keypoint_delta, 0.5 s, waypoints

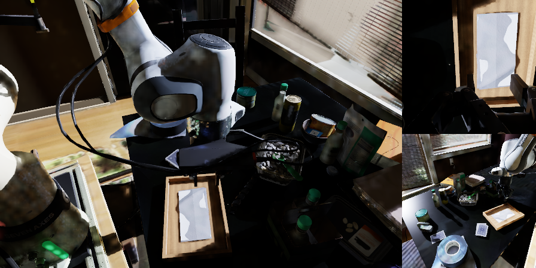R -1 476 378, -4 100 -1, -100 -4 -6, 50. Camera 623, -2 65 76, 100 3 0

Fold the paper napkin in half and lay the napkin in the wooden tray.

R498496498504500503495499501
